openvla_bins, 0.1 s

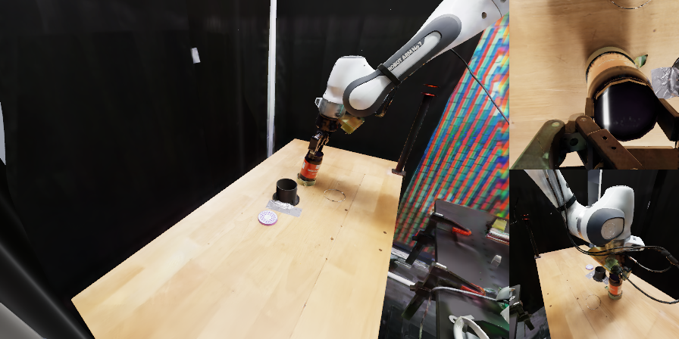R 240 -62 815, -14 79 60, -63 39 -67, 62. Camera 498, 0 -86 -50

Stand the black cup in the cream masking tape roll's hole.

126 128 129 125 130 125 63
